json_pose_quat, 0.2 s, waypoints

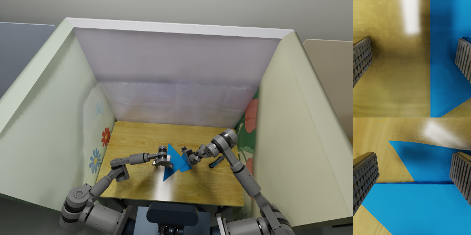R 460 -41 28, 42 18 -89, -77 -45 -45, 63. L 366 109 10, 1 4 -100, -10 -99 -5, 71. Camera -82 -10 1306, 56 4 -83, 8 -100 1
{"right": {"position": [0.460, -0.041, 0.028], "rotation": [0.188, -0.841, 0.487, -0.139], "gripper": 0.063}, "left": {"position": [0.366, 0.109, 0.010], "rotation": [0.023, -0.999, 0.049, -0.003], "gripper": 0.071}}

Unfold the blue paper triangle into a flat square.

{"right": {"gripper": 0.062}, "left": {"rotation": [0.023, -0.999, 0.048, -0.003], "gripper": 0.070}}
